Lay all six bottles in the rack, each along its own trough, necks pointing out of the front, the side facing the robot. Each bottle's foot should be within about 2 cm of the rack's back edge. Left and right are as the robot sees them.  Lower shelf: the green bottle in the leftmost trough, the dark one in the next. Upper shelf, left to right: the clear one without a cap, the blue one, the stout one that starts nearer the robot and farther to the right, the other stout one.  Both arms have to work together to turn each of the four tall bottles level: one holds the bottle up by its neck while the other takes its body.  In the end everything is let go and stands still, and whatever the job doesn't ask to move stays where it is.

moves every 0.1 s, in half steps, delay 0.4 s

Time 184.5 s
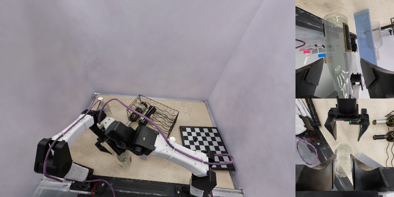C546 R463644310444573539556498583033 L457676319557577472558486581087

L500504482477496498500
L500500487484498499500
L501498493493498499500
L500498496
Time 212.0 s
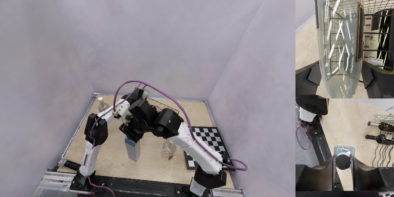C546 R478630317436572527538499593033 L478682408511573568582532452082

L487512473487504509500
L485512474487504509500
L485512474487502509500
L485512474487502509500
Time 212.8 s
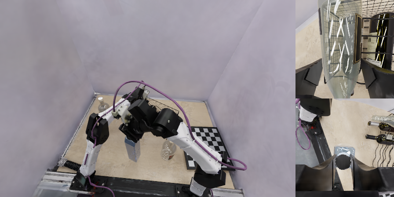C546 R478631317437573527538499593033 L480682408512573567582530452087

L503464483505500497500
L506446479511500495500
L506424477514498493500
L504402476522498489500
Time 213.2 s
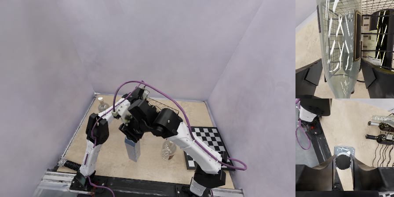C546 R478631317437573527538499593033 L479682408512574566582530451087

L500382469522498489500
L495370462523498489500
L482372453520498490500
L468388444515498495500
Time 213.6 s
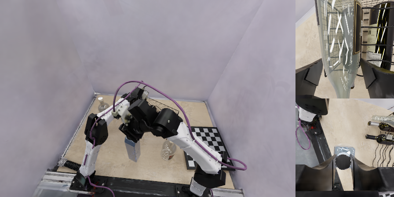C546 R478631317437573527538499593033 L478681404511577563581530450087

L473416458513498496500
L472438456505494493500
L472454451501488488500
L467468442492482484500
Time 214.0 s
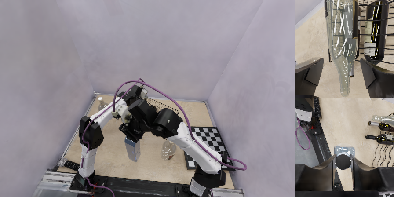C546 R478631317437573527538499593033 L476670397512576564582529450087

L464470435488476479500
L467470436485470474500
L467478438481466471500
L472488438479464470500
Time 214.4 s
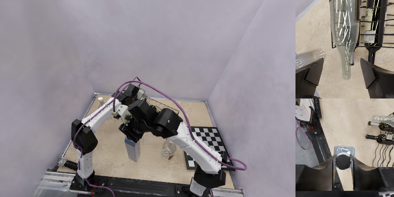C546 R478631317437573527538499593033 L471666389511578561582527450087

L478492437477462471500
L485494438477462471500
L491492440477462471500
L493492441477462471500
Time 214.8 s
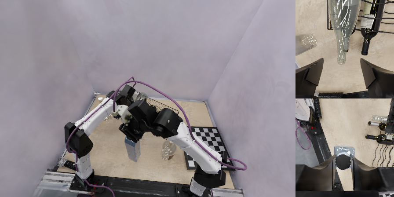C546 R478631317437573527538499593033 L465666377511587549590512458087

L496492442477462471500
L500492445477462471500
L503492447478462473500
L508492449478462473500
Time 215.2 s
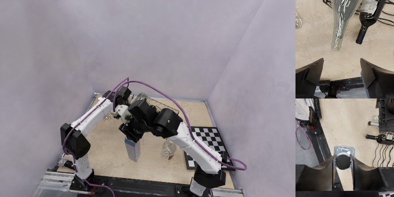C546 R478631317437573527538499593033 L462669366512593533597497474087

L511492450476462474500
L514490451476462474500
L513490454476462474500
L515488453474464475500
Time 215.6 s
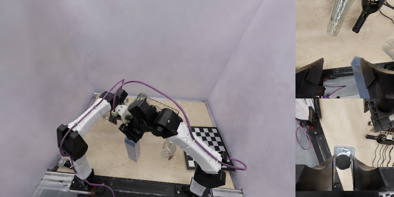C546 R478631317437573527538499593033 L461671356517597518599484495087

L516486455474464475500
L518484455474464475500
L520486455472464476500
L521484456472464476500
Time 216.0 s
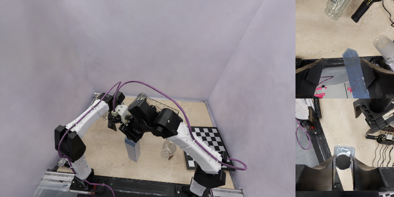C546 R478631317437573527538499593033 L461673348524597505596476516087

L522482458472464476500
L524480462471464476500
L524480462471464476500
L524478464471466476500
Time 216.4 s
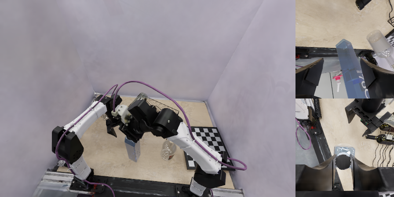C546 R478631317437573527538499593033 L463673340533594491588473538087

L524478464469466477500
L524476466468466476500
L524474466468466476500
L523474469466466476500
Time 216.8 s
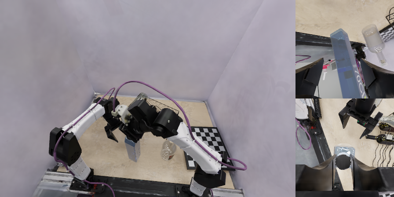C546 R478631317437573527538499593033 L465672334543588481578475558087

L524472471469468477500
L520476481478476482500
L519478484480480483500
L518480487484482486500
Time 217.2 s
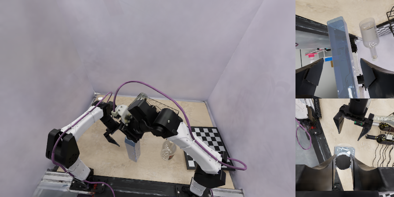C546 R478631317437573527538499593033 L467671328554580472565483574087

L516480483483482484500
L512482488491488487500
L513482489491488487500
L513482489492488488500
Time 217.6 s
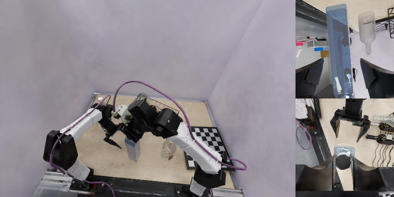C546 R478631317437573527538499593033 L470669325562571467554492584087

L512486488492490488500
L509486491497492490500
L507488496503496492500
L505490497505498493500
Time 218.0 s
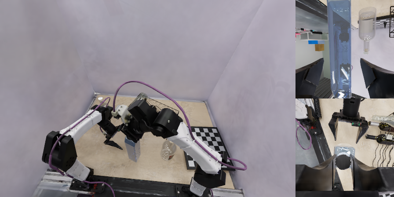C546 R478631317437573527538499593033 L471667323567566465548498588087

L504492498507500492500
L504494498508500494500
L504494498508500494500
L503498501507500496500
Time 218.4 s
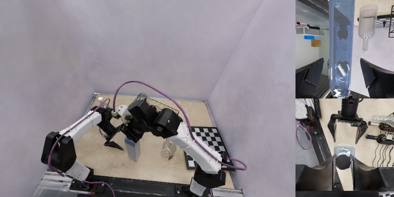C546 R478631317437573527538499593033 L472666322569563464545502589087

L503500501505500497500
L502502504
hold
hold
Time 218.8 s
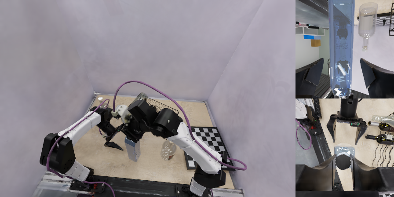C546 R478631317437573527538499593033 L472665321570562465544500590087

hold
hold
L508502494
L517504489
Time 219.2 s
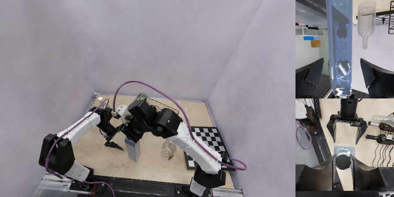C546 R478631317437573527538499593033 L472666322571562466544498590087

L531508482499500498500
L543510474
L549508476
L545506483
L540504491503496496500
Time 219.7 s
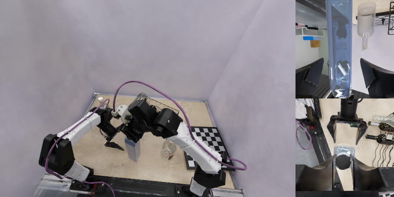C546 R478631317437573527538499593033 L473666321571562466544499590087

L534504497
L530504497
L526504498501498497500
L522502496
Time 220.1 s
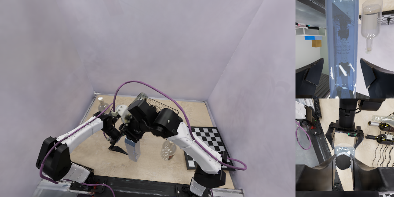C546 R478631317437573527538499593033 L480668316571561465545499589087

L517500498
L516502497
L515500495
L514502493
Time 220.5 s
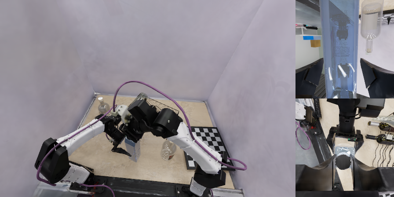C546 R478631317437573527538499593033 L484669315571561466544498590087

L509500496
L506498499
L504498500
hold
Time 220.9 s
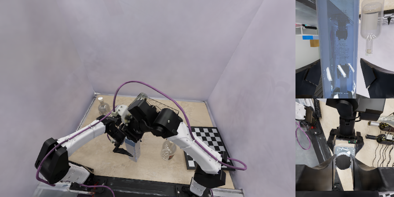C546 R478631317437573527538499593033 L486669314572561466544499590087

hold
hold
hold
hold
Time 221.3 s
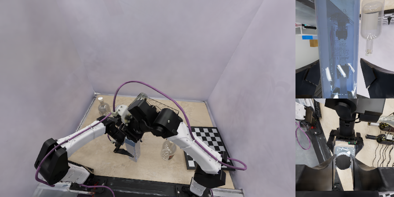C546 R478631317437573527538499593033 L486669314572561466544499590087

hold
hold
hold
hold
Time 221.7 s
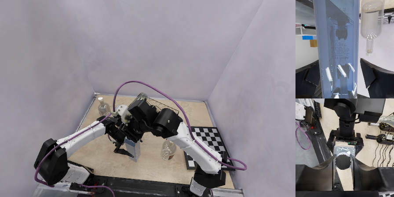C546 R478631317437573527538499593033 L487669314572560466544498590087

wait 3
L501500502499500498460
L501500502499500498460
L500500500499500498460
L500500500499500498460
L500500500499500498460
L498500501500500500460
hold
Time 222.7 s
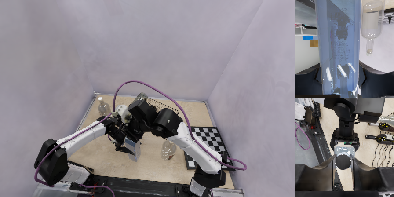C546 R478631317437573527538499593033 L487669314572560466544498590060

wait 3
R498510501502502504490 L493496504502502504490
R498520501504504507490 L485492505504506509490
R495530503507510514490 L469494513511510519490
R491532504511512519490 L458490523519514524490
R488530508516516523490 L449486536526516530490
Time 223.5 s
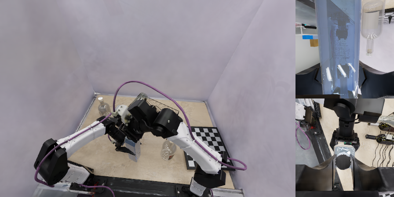C546 R478631317437573527538499593033 L487669314572560466544498590060

R486532507516518523490 L443488539527516533490
R485538505515520522490 L439488539528518535490
R485542505512522521490 L439490539529518537490
R486544507512522521490 L438488541532518538490
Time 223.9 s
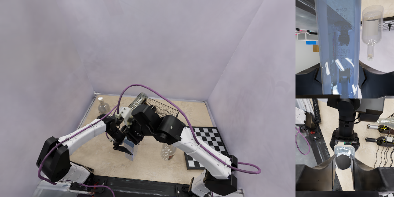C546 R478633317431565533541498591033 L482672315564569466548499588060

R487548506512522521490 L438488546533516540490
R487550506512522521490 L439484548535516541490
R487552506511524519490 L441482551538516541490
R488554508511524519490 L442480555538516541490
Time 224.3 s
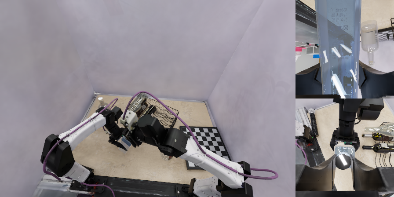C546 R476634318425548546549494587033 L474673321549583472555496583060

R488554508511524519490 L443476557540516541490
R490554507512524521490 L446472558540516541490
R492552506512524521490 L448468559542514540490
R495550504512524521490 L455464562545514538490
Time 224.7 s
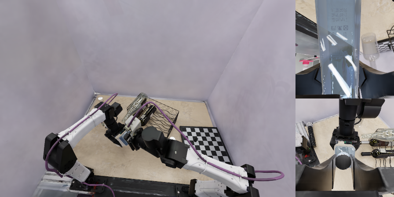C546 R475635318424531556557493582033 L467673327531593481563495578060

R498548505514524520490 L458464565548514539490
R500546504516524519490 L462460568550516538490
R500546504516524519490 L464458571551516540490
R499544507516526519490 L466454572552516537490
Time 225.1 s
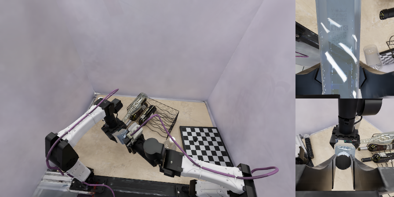C546 R473638318426514566566494575033 L459671332512599493570497572060

R498542510515524517490 L469452569551514535490
R500538509513522514490 L474452561546512531490
R503532510510520511490 L479452557544510527490
R503530510509518509490 L485452552543508524490
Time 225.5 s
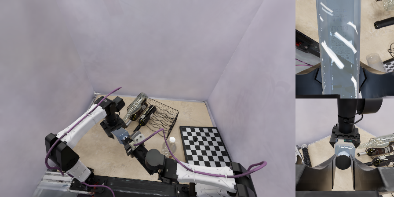C546 R472640317431497572572496569033 L455669337496600506576499565060

R505528511508516507490 L487452551540508523490
R505526511508516507490 L489452550541506520490
R505522511508516507490 L492450546540506518490
R505520511506514508490 L491452545537506517490
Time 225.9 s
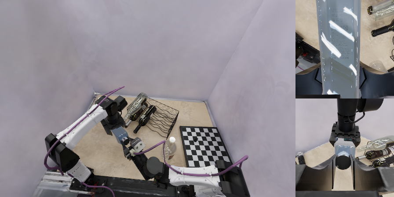C546 R471642316437485576577497563033 L453666340485597519580500560060

R506516513505512506490 L493454541534504515490
R508512512502508504490 L493456537531502509490
R507512510500506500490 L494460534529500508490
R504514509 L496462533526500507490
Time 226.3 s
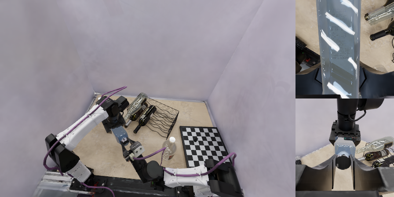C546 R470644316441478578580497559033 L452665343479594527583502556060

R504512509 L493462532526498507490
R504512509 L493462532526498507490
R504514507 L493466530523498506490
R504516507 L493474526518498505490
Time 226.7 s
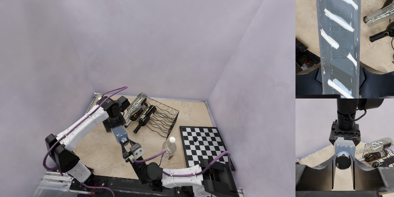C546 R470644316443475579581497558033 L452664344478593530584502555060

R501518506 L491482522515496504490
R500518504495502498490 L491486518512496503490
R501518502495502498490 L492490515510496502490
R501518502 L493492512507498501490
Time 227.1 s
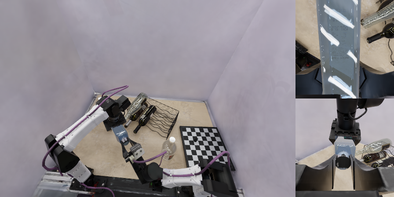C546 R471644316444474579582497557033 L452662345477591534584501554060

R502516499 L496492511506498499490
R502514499 L498494510
R502514499 L499494507
R502512499 L499496507
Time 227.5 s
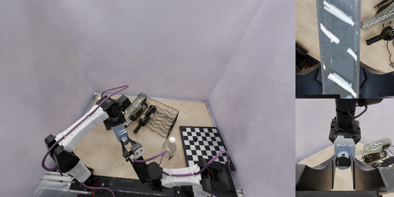C546 R471644317445473579582498557033 L452660346475589538584500554060

R500510500 L498496505
R500508500 L497496504
R498504501 L496496502
L496496500
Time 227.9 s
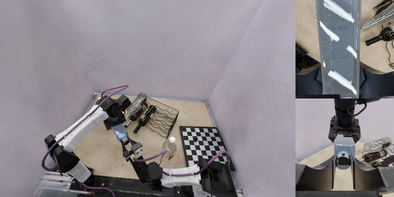C546 R471645317445474580583500556033 L452660347475589539584500554060

L496498500
L495498498
L495498498
L495498498
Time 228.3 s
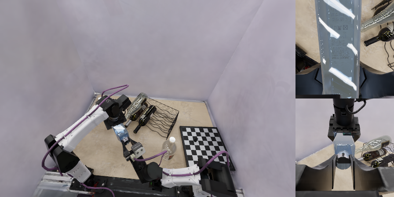C546 R471645318446475581583500555033 L452660347476588540584499554060

L495500498
L496500497
hold
L498502496
L498504496
L499504498
R499498498502500499523 L498504496
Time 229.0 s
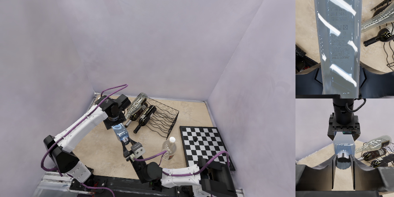C546 R471646318446476581583499556033 L452659347476588541584498555060

R499498498502500499523 L498504496
R499498498502500499522 L499504498
R496488495504496503500 L505508491494502501490
R496484495504494507500 L512512488490504498490
R496482495504494507500 L512514488490504498490
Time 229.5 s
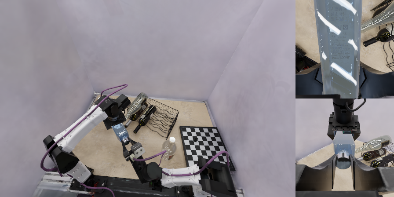C546 R472647318447477581584499555043 L451659348476588542583497555060

R496484495504494507500 L510514488490504498490
R497484495504496507500 L510512488490504498490
R498486496503498505500 L508512489491502500490
R505490491 L506512490491502500490
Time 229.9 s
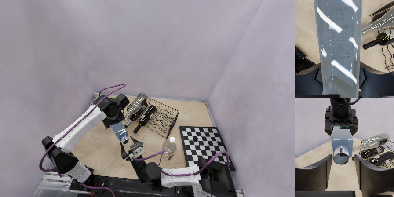C546 R472648319447479582584497554054 L450658349474586544583496556060

R509498487 L504510494494502501490
R521506470 L505508497
R531512454 L502504499
R548512439
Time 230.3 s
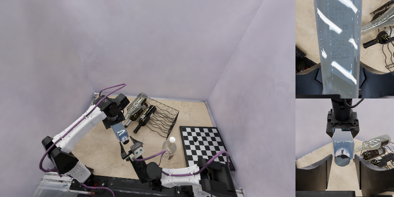C546 R471647318446477581584498555054 L450658348475587542583497556060

R561504433499504507500
R557494452500508509500
R559490471496510506509 L506496504503508501490
R561492488494510501509 L515492508504516500490
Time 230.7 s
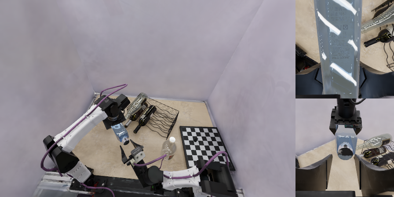C546 R472649314444477580582496557054 L451659348476588540583498555060

R568494502490510494507 L527486514506528499490
R566496512489508487500 L537480522510536497490
R559506529488508479500 L549472532515546495490
R553522541487506473500 L559468538517550494490
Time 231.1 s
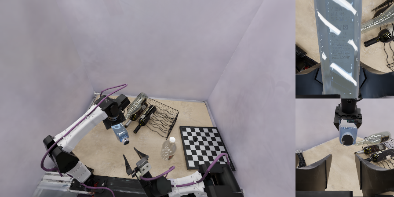C546 R479652304443476578581496558059 L451659347476588540584498554060

R549532554484506468500 L566468544519556493490
R544536559483502466500 L569466546520558490490
R542534559479500466500 L572470552520558490490
R542524558477498467500 L576470556520560490490
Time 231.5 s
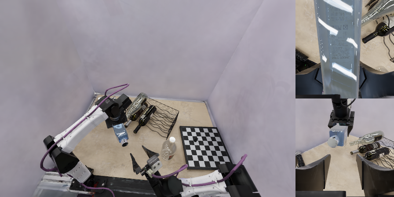C546 R489646306445478581583499556063 L455658348482588545591498541060

R547508551473496471500 L582474562522560491490
R553502545469496473500 L588478566522562489490
R538510524474494479500 L570480552520546490490
R546514513470494479500 L572484556519546489490
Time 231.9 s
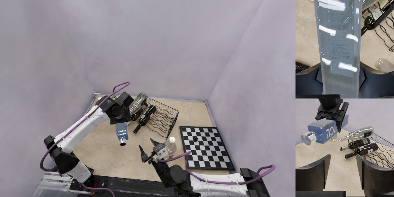C546 R498647316448489585586493551063 L462656352495586551599496516060

R556518506467494478500 L572486561521548488490
R553508503472496483500 L565482555519540489490
R569496495471500487500 L567492563518540487490
R573502480469498486500 L566498568518540487490
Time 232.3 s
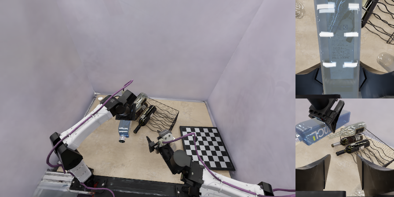C546 R507644325450501586586491550063 L470657358508585553600496492060

R565506479471498485500 L561496566518536487490
R578506473469502486500 L560502573518534487490
R577512458467500487500 L558506578518534487490
R572514456467500487500 L554502578518530487490
